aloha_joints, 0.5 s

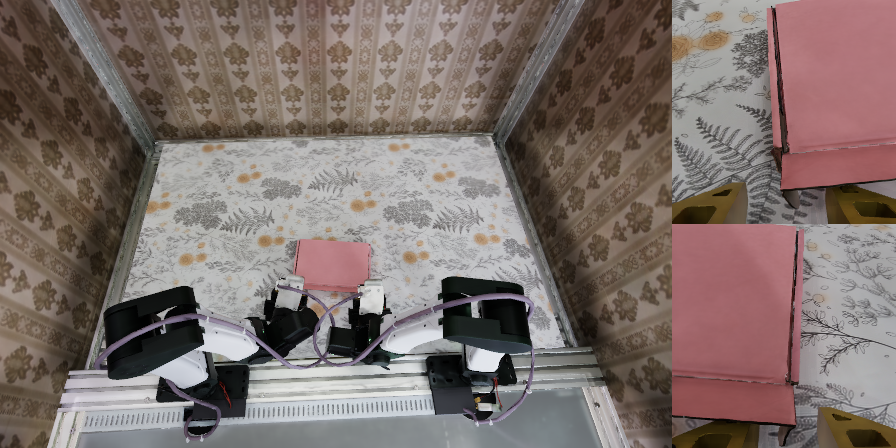R joints 81 100 35 -16 59 75, 184 -84 31, 86 -7 -50, -4 -100 7, 23. L joints -71 86 15 18 -51 -39, 203 109 33, 85 -11 -51, -18 -98 -9, 30. Camera -146 25 935, 52 -3 -86, -5 -100 1
[-1.242, 1.503, 0.270, 0.323, -0.885, -0.680, 0.32, 1.407, 1.748, 0.611, -0.283, 1.035, 1.309, 0.25]

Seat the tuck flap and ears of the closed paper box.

[-1.236, 1.505, 0.269, 0.323, -0.885, -0.678, 0.31, 1.409, 1.736, 0.595, -0.285, 1.030, 1.317, 0.26]
